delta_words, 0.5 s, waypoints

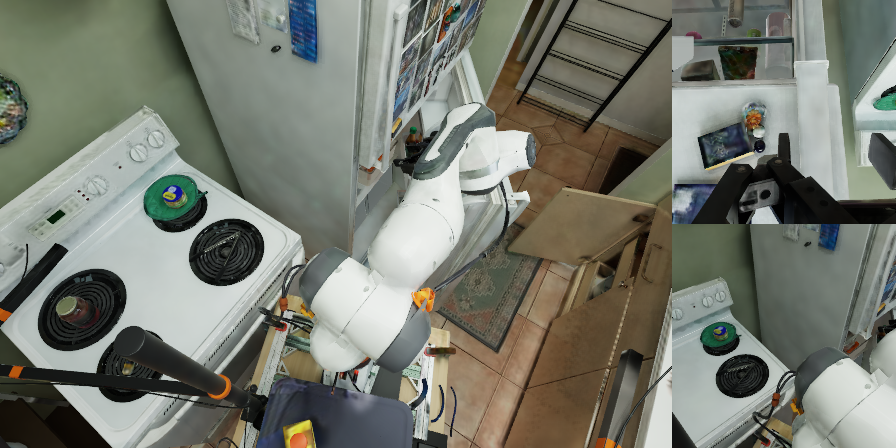R 186 765 673, -61 62 50, -63 0 -78, 62. Camera 1138, 0 86 51, 100 0 0

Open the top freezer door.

R left 42 down 44 away 36 tipaway 0
